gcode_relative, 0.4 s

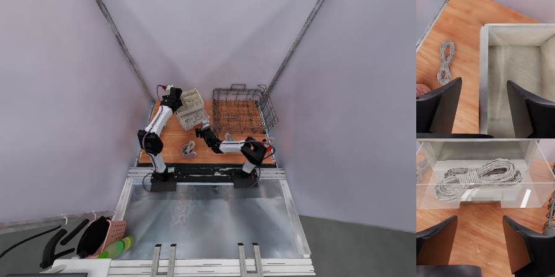R 333 27 175, 91 41 -10, 41 -91 0, 61. L 503 229 255, 78 35 -53, 41 -91 0, 62. Camera -164 3 936, 47 -4 -88, -4 -100 2

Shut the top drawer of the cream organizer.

T1 G91 G1 X0.0 Y0.0 Z0.0 A0.0 B0.0 C0.0 S61.0
T2 G91 G1 X-0.2 Y-0.1 Z0.3 A0.0 B0.0 C0.0 S62.1
